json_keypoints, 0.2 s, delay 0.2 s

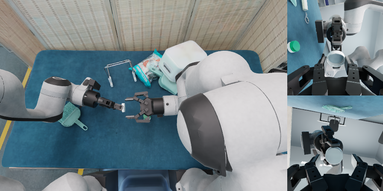R 339 32 171, 0 100 0, -98 0 -18, 65. L 346 69 169, -36 -93 -6, -18 1 98, 37. Camera 118 -34 864, 37 -1 -93, -7 -100 -2
{"right": {"points": [338.8, -87.9, 171.8, 381.3, 31.9, 178.8, 297.5, 32.2, 163.7]}, "left": {"points": [388.7, 181.4, 176.4, 341.0, 69.7, 197.2, 351.0, 69.3, 141.4]}}

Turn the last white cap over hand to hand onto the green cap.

{"right": {"points": [342.1, -81.7, 170.7, 384.7, 37.4, 177.9, 304.6, 39.1, 163.4]}, "left": {"points": [389.2, 181.2, 176.5, 344.8, 69.3, 179.3, 348.4, 69.2, 159.7]}}
